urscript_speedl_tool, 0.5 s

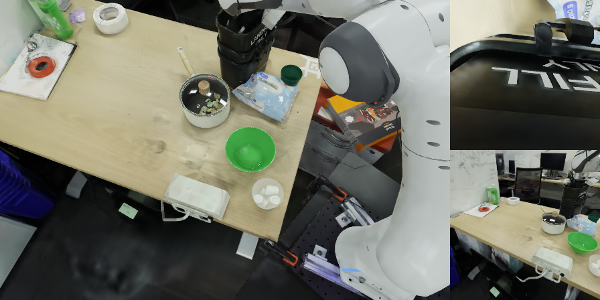R 77 704 740, 1 100 1, -56 1 -83, 60. Camera 865, 0 90 44, 100 1 0

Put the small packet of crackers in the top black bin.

speedl(in_tool([0.001, 0.001, -0.001, 0.00, 0.00, 0.00]), a=5)
rq_move(80)
